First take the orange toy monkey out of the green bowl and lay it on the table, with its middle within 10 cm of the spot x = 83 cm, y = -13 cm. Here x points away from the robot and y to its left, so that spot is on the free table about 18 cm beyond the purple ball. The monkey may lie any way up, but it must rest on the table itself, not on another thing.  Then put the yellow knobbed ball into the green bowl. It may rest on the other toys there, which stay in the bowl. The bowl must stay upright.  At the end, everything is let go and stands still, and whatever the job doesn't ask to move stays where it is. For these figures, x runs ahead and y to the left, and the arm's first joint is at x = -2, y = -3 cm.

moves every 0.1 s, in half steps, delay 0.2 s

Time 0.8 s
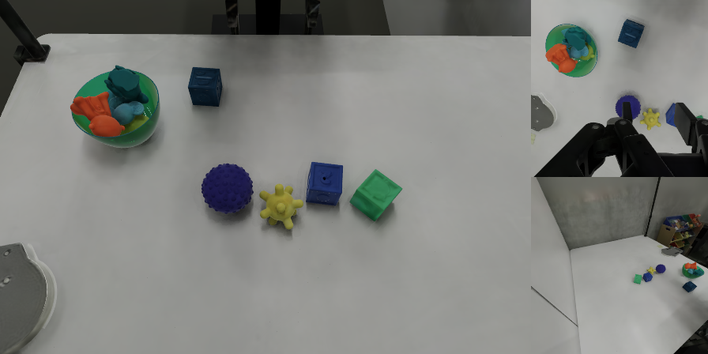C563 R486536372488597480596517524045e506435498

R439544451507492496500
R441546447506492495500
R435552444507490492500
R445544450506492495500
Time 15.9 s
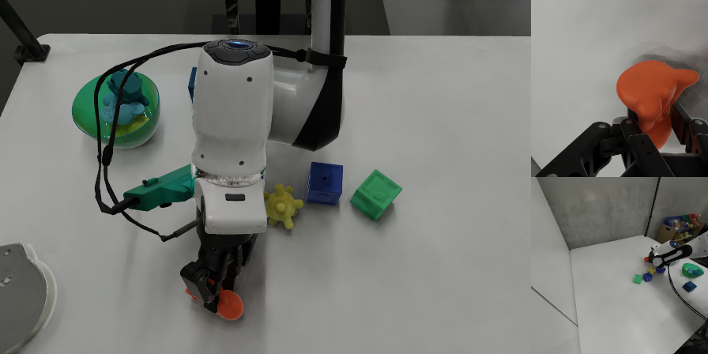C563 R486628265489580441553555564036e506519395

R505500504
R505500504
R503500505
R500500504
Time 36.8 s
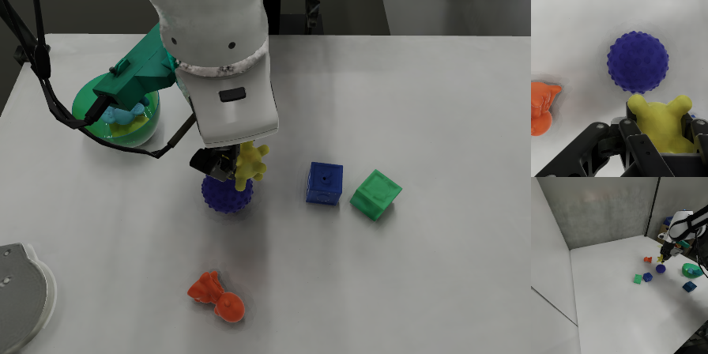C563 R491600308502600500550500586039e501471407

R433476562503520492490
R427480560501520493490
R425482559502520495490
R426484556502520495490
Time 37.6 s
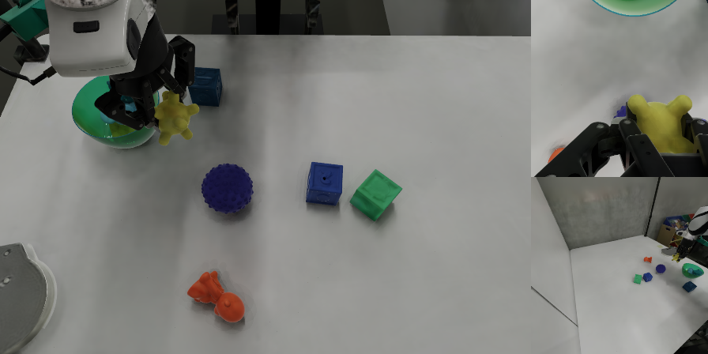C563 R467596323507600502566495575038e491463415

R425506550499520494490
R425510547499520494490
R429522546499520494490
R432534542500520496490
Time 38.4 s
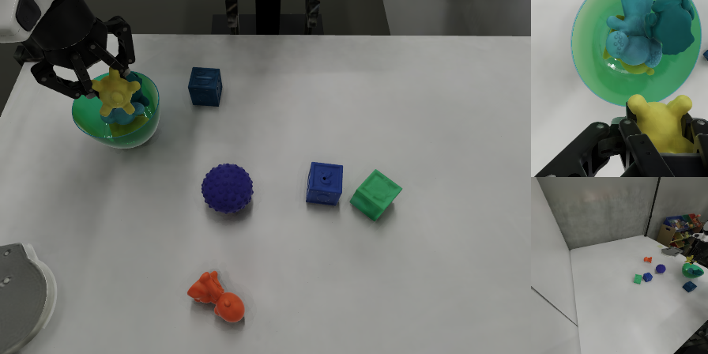C563 R444600338512599502578489562038e481463418

R487562493497510499490
R489550488497508499490
R487540484496508500490
R486532482496506500490
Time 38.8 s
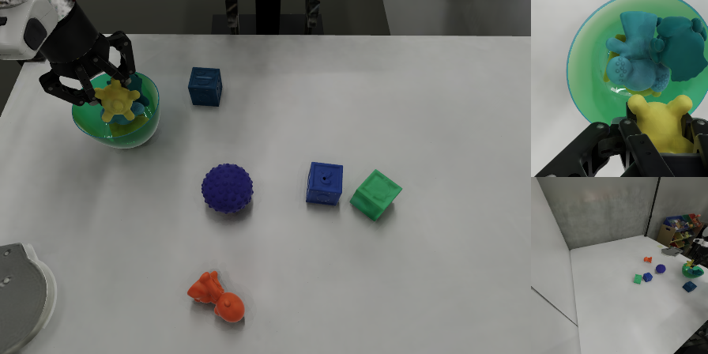C563 R441609341513599502580488559038e478467417

R486530482496506500490
R489528483496506500490
R491530482496504500490
R493530481496504500490
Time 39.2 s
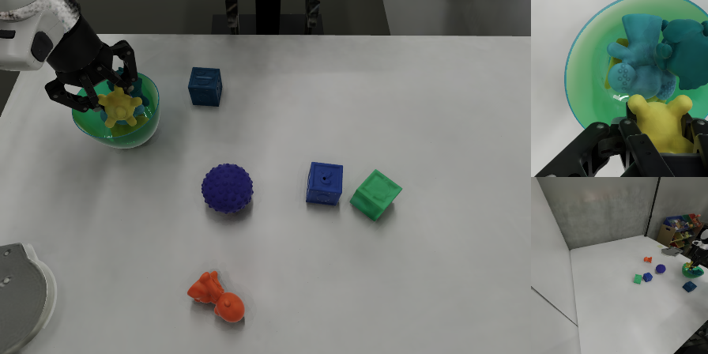C563 R441613341513599502581488558038e477470415

R494526483496504500490
R493524486496504500490
R494520488
R494518488
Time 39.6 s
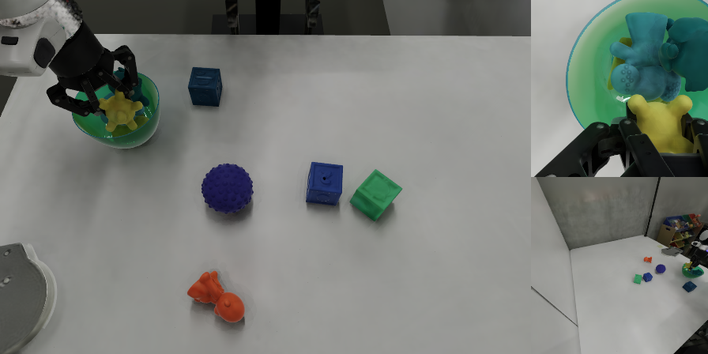C563 R440615340513599502581488558038e477471414

R494518488
R494518488
R495516489
R495512496
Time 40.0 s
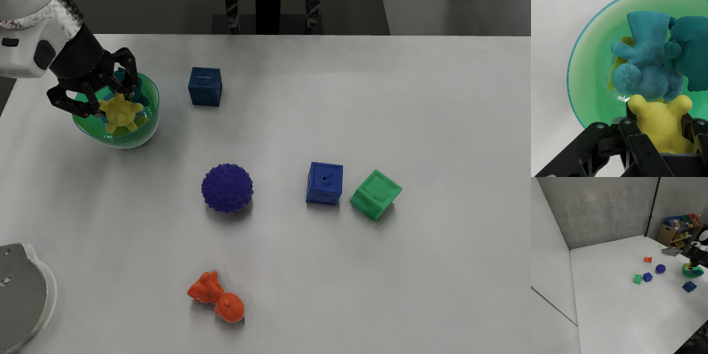C563 R440616340513599501581489557038e477472414

R496504497
R496498497
R496494497
R499494498
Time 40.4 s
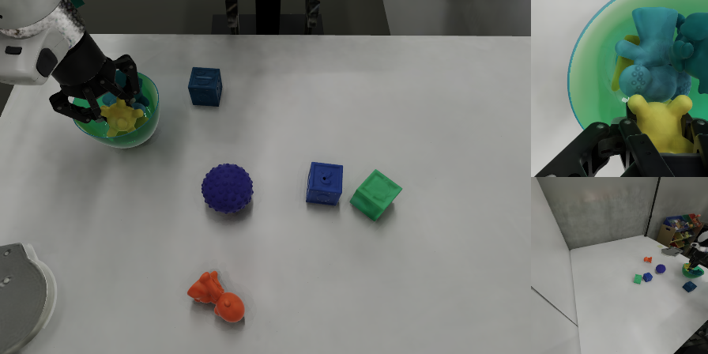C563 R440618339513599500582489556038e476474413

R500494500
R503496501
R503496501
R503496501
R503496501
R503496501
R503496501500500500540
R503496501500500500540
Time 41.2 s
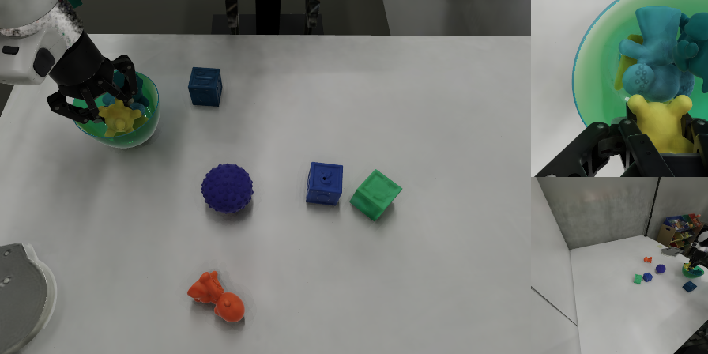C563 R439618339513599500582489556038e476474413

R503496501500500500540
R501496502500500500532
R499480503500500500523
R498466501502500499514
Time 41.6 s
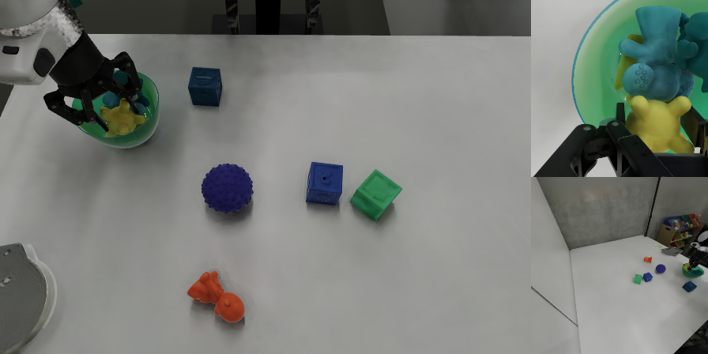C563 R439618339513599500582489556060e476474413

R495428503502500499505
R495394507
R496366513
R498352521
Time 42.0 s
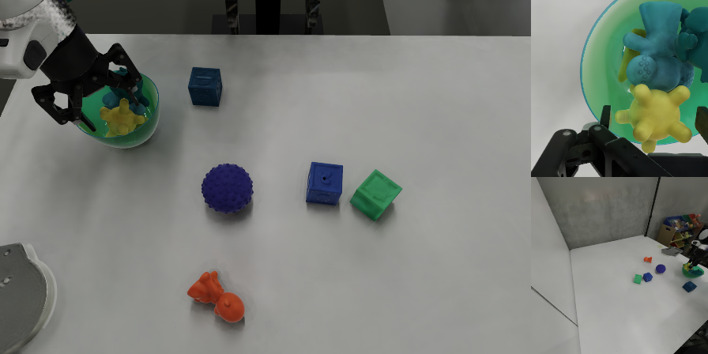C563 R439613337513599498582490557078e477471415

R499392530
R501440533507502501500
R502482535507502501500
R501506533510502502500
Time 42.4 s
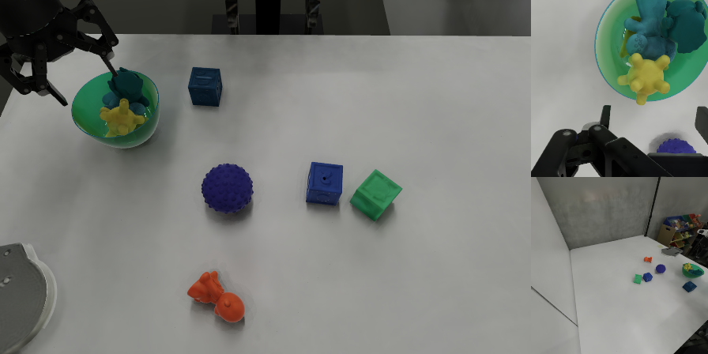C563 R438593335514599497581491558078e479462420

R499512530510502502500
R497508524508502503500
R498504517505502502500
R498500510
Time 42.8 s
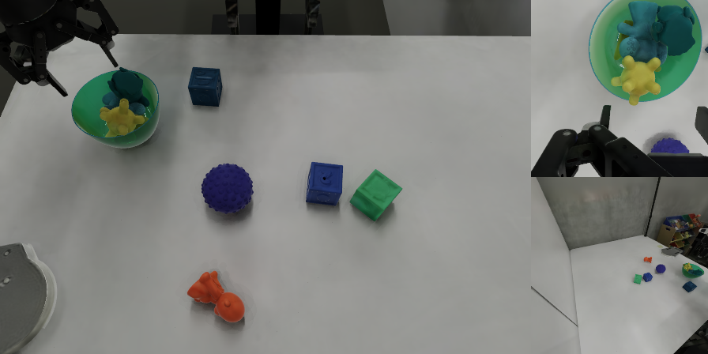C563 R439592337514599498581490558078e480460422

R500496504
R501496502
R500494500
R500496500
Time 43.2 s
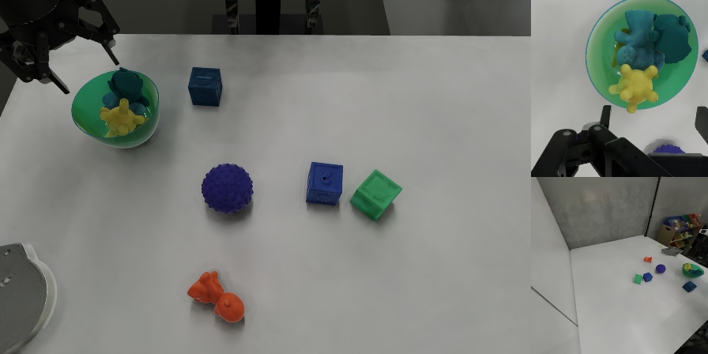C563 R438593339513599500582489557078e480460422

hold
hold
hold
hold
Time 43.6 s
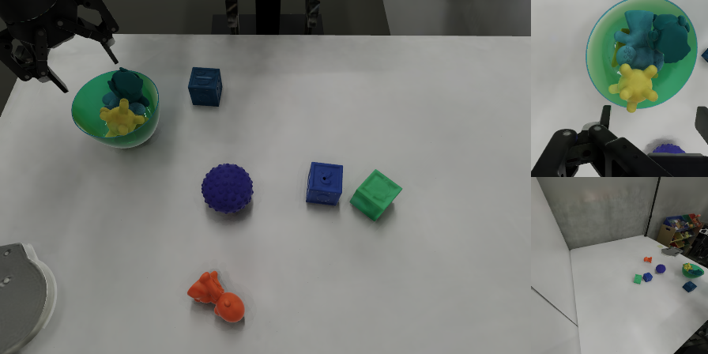C563 R438592339513599500582489557078e480460422

hold
hold
hold
hold
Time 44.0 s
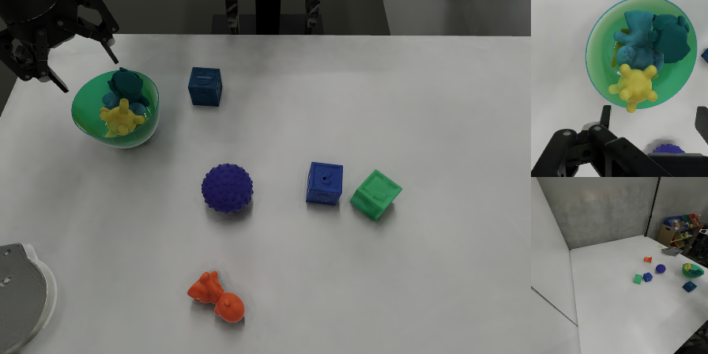C563 R438592339513599500582489557078e480460422

hold
hold
hold
hold
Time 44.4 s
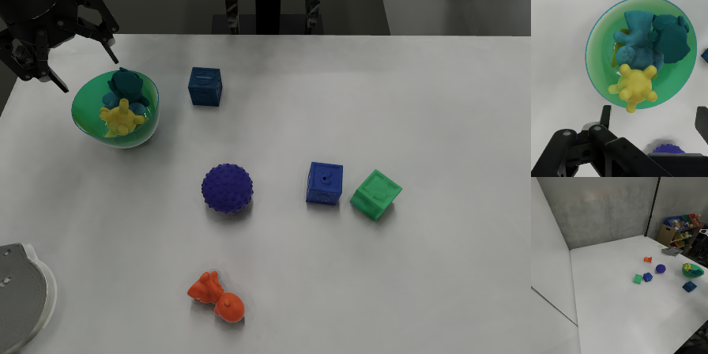C563 R438592339513599500582489557078e480460422

hold
hold
hold
hold
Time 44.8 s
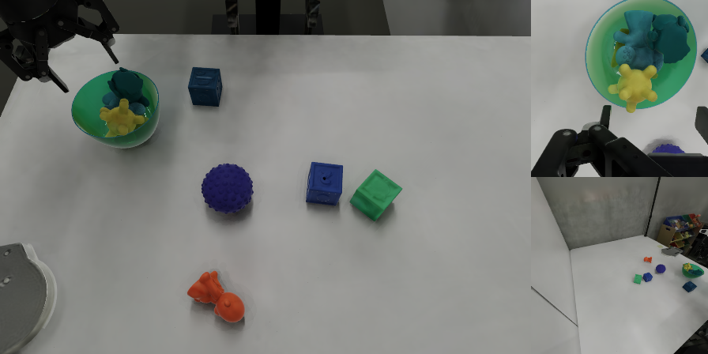C563 R438592339513599500582489557078e480460422

done
